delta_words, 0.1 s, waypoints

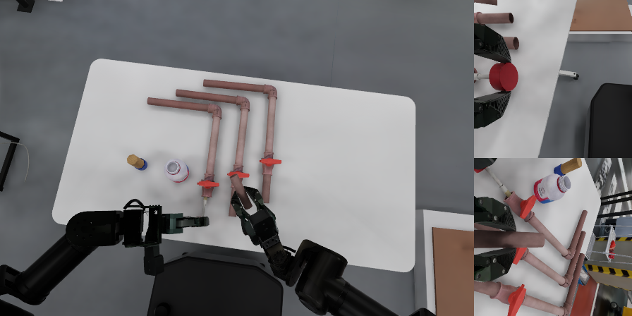R 14 853 77, -37 57 73, 89 0 45, 25. L -109 933 -7, 59 81 5, -81 59 0, 42. Camera 964, 0 98 21, 100 0 0

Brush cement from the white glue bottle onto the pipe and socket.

R right 0 tipaway 0 close 25 L left 6 down 1 tipaway 1 tipright 1 close 42
